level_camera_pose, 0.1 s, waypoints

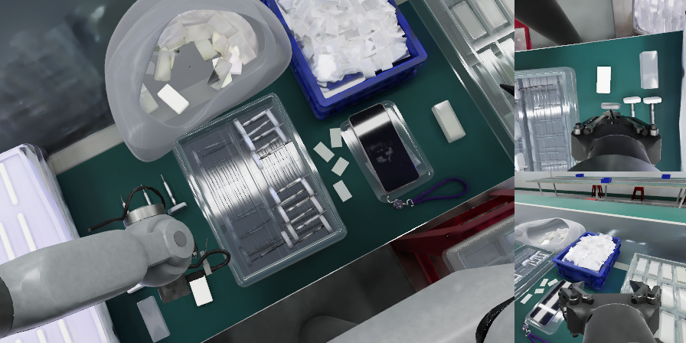R 428 928 371, -64 57 51, 62 0 78, 89. L -143 1094 70, 0 100 0, -93 0 -37, 5. Camera 1144, 0 98 20, 100 0 0
R607732343436557551562500578089 L464773267500600500407500463005

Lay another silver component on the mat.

L463775267500600500410500456000
